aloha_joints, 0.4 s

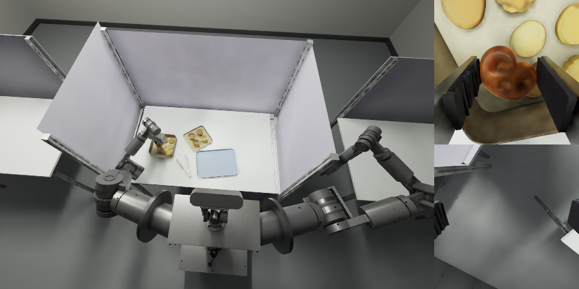R joints 80 25 -57 -111 115 105 9, 291 -608 371, 1 0 -100, 64 -77 1, 96. L joints 46 59 -58 -84 -40 114 -21, 527 482 67, 0 0 -100, -33 -95 0, 42. Camera -146 -4 1428, 46 2 -89, 7 -100 1
[0.807, 1.029, -1.018, -1.467, -0.700, 1.985, -0.362, 0.44, 1.397, 0.431, -0.999, -1.935, 2.012, 1.836, 0.157, 1.00]

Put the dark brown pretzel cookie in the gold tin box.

[0.849, 1.020, -1.049, -1.366, -0.653, 1.884, -0.299, 0.41, 1.397, 0.431, -0.999, -1.935, 2.012, 1.836, 0.157, 1.00]
